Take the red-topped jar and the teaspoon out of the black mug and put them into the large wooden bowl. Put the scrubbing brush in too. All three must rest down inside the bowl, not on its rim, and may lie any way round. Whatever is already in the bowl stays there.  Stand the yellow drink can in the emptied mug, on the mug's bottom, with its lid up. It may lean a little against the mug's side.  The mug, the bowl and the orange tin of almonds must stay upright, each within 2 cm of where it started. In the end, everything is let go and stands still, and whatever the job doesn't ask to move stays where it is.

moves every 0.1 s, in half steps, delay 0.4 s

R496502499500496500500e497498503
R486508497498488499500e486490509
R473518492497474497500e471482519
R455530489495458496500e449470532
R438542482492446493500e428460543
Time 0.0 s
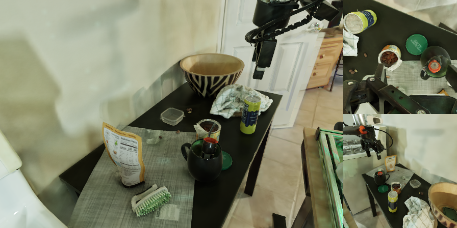C535 R552562381497599513474512404088e665475332

R424552479490434492500e407454552
R415560476488428491500e388452557
R409566475487422490500e374454560
R408572473487420490500e365460559
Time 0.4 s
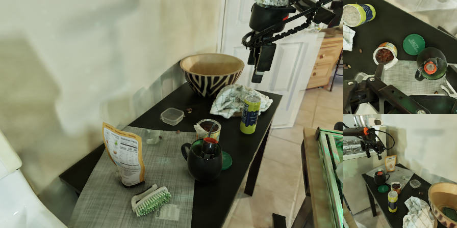C535 R549565379496599513490512401088e661473334

R409578474488422491500e361468555
R414580473488426491500e363476550
R421576476490432494500e370486542
R433568480491440495500e386492533
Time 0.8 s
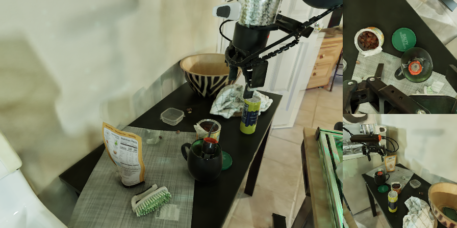C535 R539575375497600507528508404088e649467341

R444554485493452497500e406498526
R456536492494466498500e433500519
R467516496496480500500e459502512
R476502501496490500500
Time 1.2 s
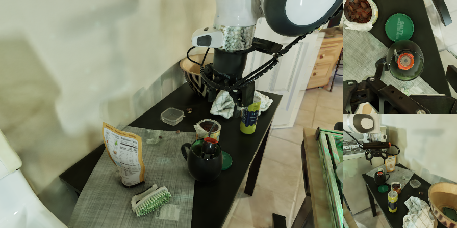C535 R529587370499600503560503420088e633464346

R482494502497494503500
R484492502
R487492501
R487492501
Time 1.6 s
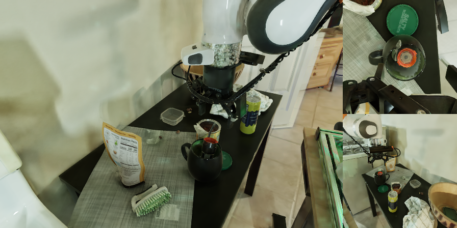C535 R526593369501600502570500428088e625464349

R489494502
R491496501
R496500500
hold
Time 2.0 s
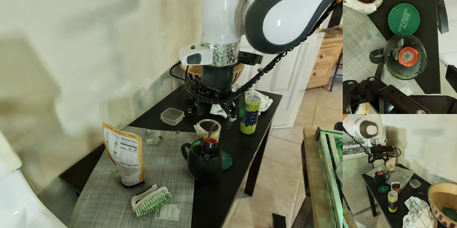C535 R525592369501600501571500429088e624464349

hold
hold
hold
hold
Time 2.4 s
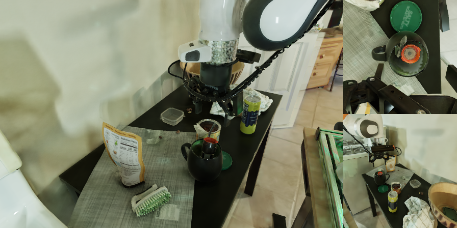C535 R524591369500600500571500430088e624464349

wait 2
R499518497500502500492
R500538496500502500492
R500558494500504500485
R504568491501504498491
R505560491501504498493
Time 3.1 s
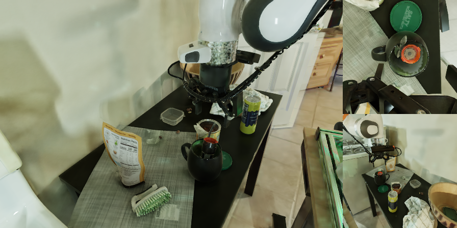C535 R524592369500600500571500430087e622464349

R507552492
R507542492
R507534492
R510530491
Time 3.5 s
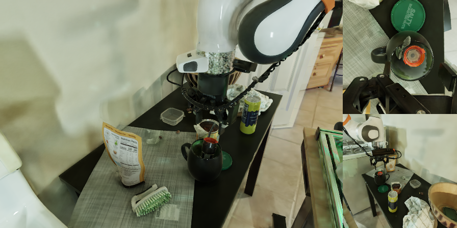C535 R523600369500600500571500430072e617465350

R510522491
R510520491500506500500
R510520491500506500500
R510522491
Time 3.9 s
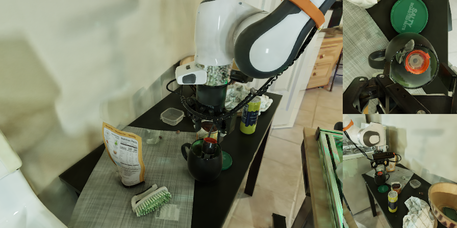C535 R522605369500600500571500430072e612466351

R511522494
R511516494
R511510494
R511506494
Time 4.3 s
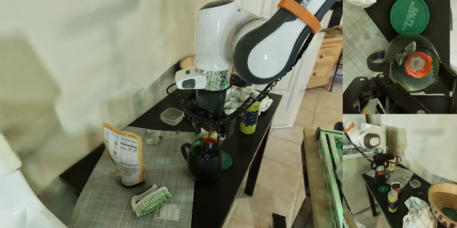C535 R522608369500600500571500430072e610466352

R509502493
R509502493
R509502493
R509500493
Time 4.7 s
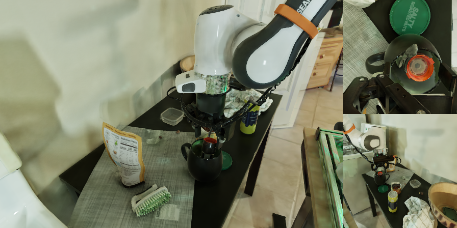C535 R522610369501600500571499430072e608467352

R507498494
R503496497
R503494499
R502494501
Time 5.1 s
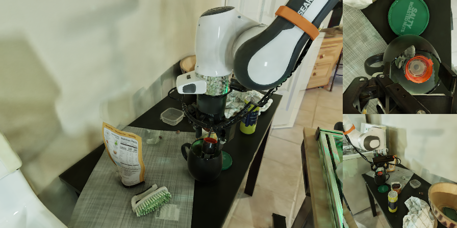C535 R523610368501600500570499428072e608467352

R501494503
R501496503
hold
hold
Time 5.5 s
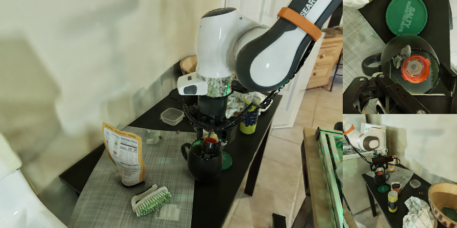C535 R523610367500600500569500428072e609467352

hold
hold
R501500503500500500460
R501500503500500500460
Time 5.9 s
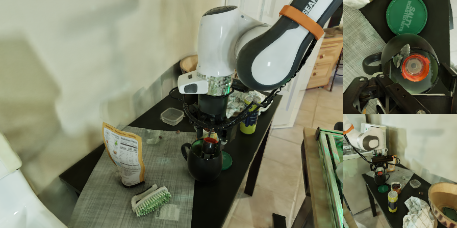C535 R524610367500600500569500428072e609466352

R501500503500500500460
R501500503500500500460
R501500503500500500460
R500500500500500500460
R500500500500500500460
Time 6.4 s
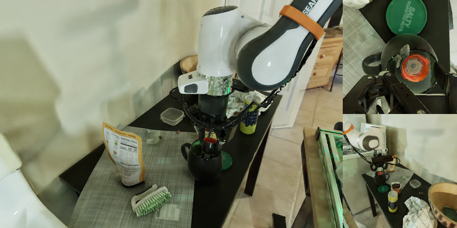C535 R524610368500600500569500428048e609466352

R500500500500500500460
hold
hold
hold
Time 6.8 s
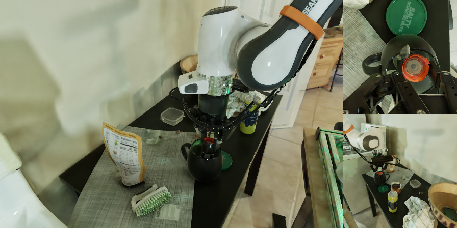C535 R524610368500600500569500428041e609466352

hold
R501480503
R501458503
R503436503
R504420501
R506408502
R505404504
R504402506
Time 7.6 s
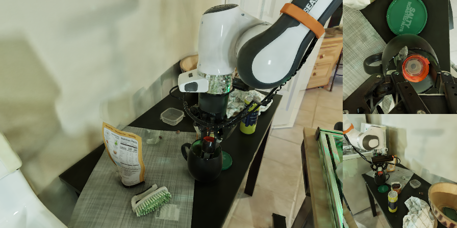C535 R524607368500600500569500428041e612466351

R503400508
R503394508
R505390510
R503398510
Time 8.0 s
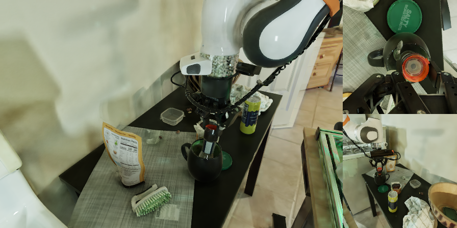C535 R525595368499600500569500427041e622464349

R503408510
R500438506
R498462506
R496482505
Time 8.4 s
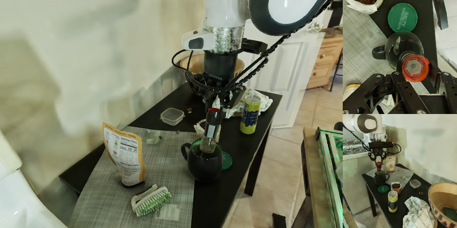C535 R526581369499600500568501427041e632464347

R494490504500496496490
R492492503500496496490
R492492503
R490492503
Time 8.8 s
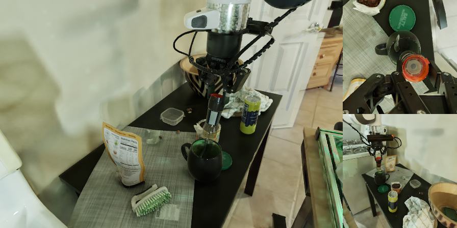C535 R527575370498600500568501427041e637465346

R491496501
R491500501
R494502500
R497504497
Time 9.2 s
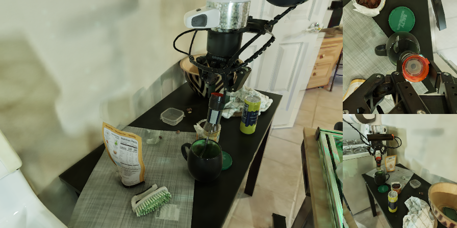C535 R527574370499600501568501427041e637465346

R500502496
R501500496
hold
hold
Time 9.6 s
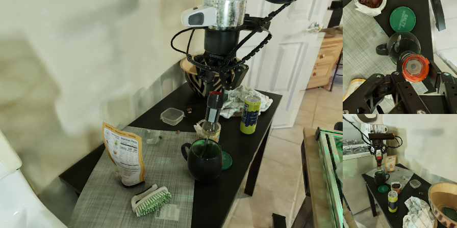C535 R526573371500600500569500428041e635464347

hold
hold
hold
hold
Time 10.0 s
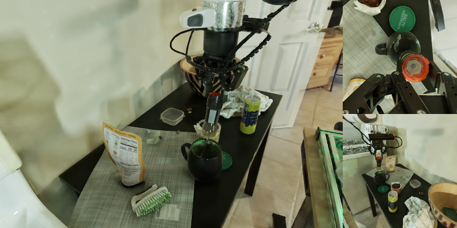C535 R526574370501600500569500428041e635464347

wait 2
R494494521499510502490e496500500
R474488584496538505490e469498509
R453482681494580510490e432498527
R449480798492624514490e390502552
R457494749492602510490e396502548
R481506814493622512490e376512576
R481518709495586509490e401512562
R521518789498614512490e395522588
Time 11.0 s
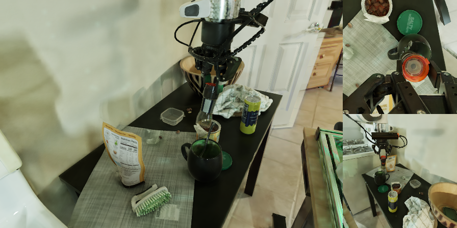C535 R524569390496600500546501411041e631464349

R514518707496584509490e421520570
R570516784500608511490e420532596
R549516706501580509490e439526575
R598518750505596510490e444536594
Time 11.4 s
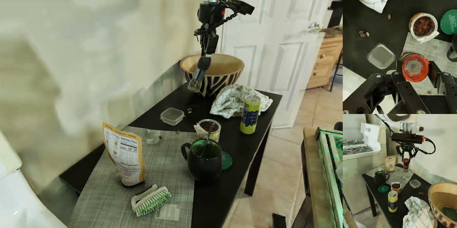C535 R526568430491600501495501400041e621465357

R619522746505596510490e453540600
R585522685503574508490e462534582
R564524640503554508490e469532569
R513522576502532507490e474524546
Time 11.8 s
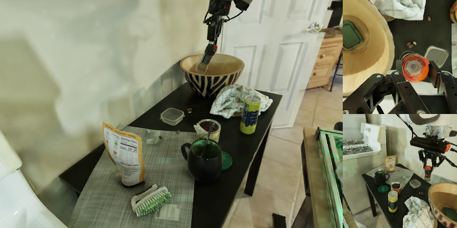C535 R540567466490599507452501412041e613468367

R486518542502520507490
R476516523502512505490
R478514517500508504490
R480516514500508504490
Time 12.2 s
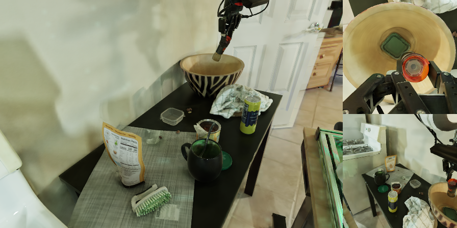C535 R557568490491599512427502432041e610471375

R482516514500506504490
R485516511500506504490
R488512508
R492506503
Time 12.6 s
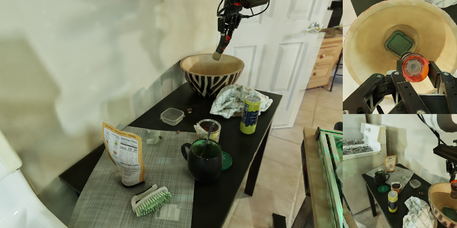C535 R556568491490599512425501434041e609472377

hold
hold
R503496499
R504496500
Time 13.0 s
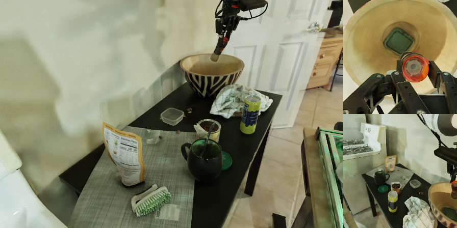C535 R554571492489599513423500436041e608473379

R505498498
R503498497
R501498496
R501498496
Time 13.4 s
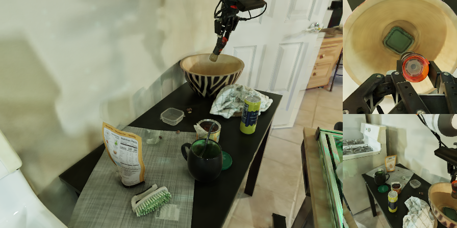C535 R553571493489599513423500436041e608473379

R501498496
R501498496
R501498496
R501498496
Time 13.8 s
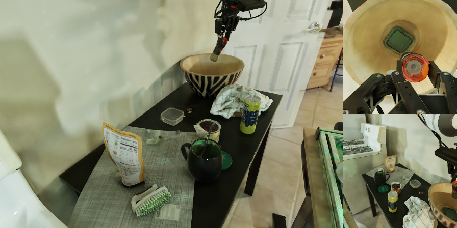C535 R554570493489599513423500436041e608473379

R501498496
R501500496
R501500496
R503502497
R503502497
R507526492
R513550488
R517576483
R519594484
R514576491
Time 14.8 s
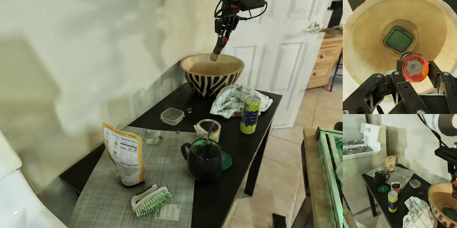C535 R554570493489599513423500436041e608473379

R513580494
R512582496
R511578498
R511588498
